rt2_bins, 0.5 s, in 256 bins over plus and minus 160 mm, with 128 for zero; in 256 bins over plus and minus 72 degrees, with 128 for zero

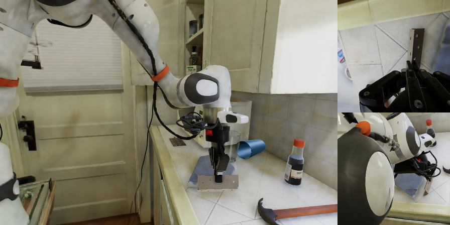R 582 -181 67, -10 -20 -97, 41 88 -23, 4. Camera 236 -530 366, 44 88 -19, 89 -45 0

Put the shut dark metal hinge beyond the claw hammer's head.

0 127 127 127 128 128 129 255
